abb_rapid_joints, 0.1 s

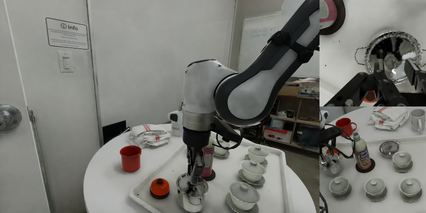R joints 20 44 0 -103 -1 147 -18, 604 226 104, 0 0 -100, -64 77 0, 33. Camera 425 611 435, 61 -75 -26, -77 -64 2
MoveAbsJ [19.7,43.8,0.4,-103.0,-1.5,147.2,-18.0], vmax, fine, tool0;
g_MoveTo 33.1;

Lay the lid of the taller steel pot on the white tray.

MoveAbsJ [19.8,44.4,0.4,-102.8,-1.5,147.5,-17.9], vmax, fine, tool0;
g_MoveTo 33.6;
